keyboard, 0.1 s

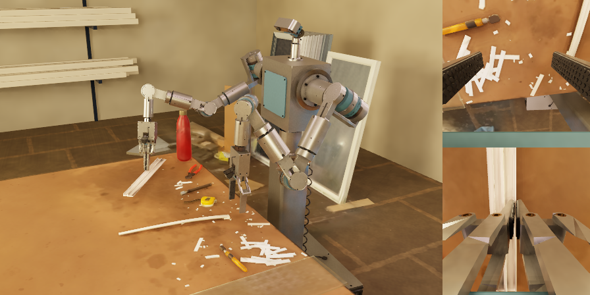R -350 798 1918, -4 97 -24, -98 1 21, 2. L 54 725 1385, -4 100 2, -33 -3 94, 92. Camera 859, 0 34 94, 100 0 0

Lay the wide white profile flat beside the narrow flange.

R> r5 x2
